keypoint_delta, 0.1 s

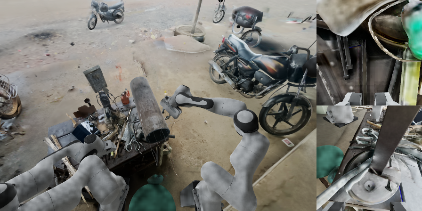R 58 907 623, -53 75 -40, -60 0 80, 45. L -416 1044 337, 1 100 -2, 91 0 41, 13. Camera 1072, 0 78 62, 100 0 0

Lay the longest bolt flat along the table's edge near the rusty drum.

R500500500503500496497500504 L496507500502500508495500503
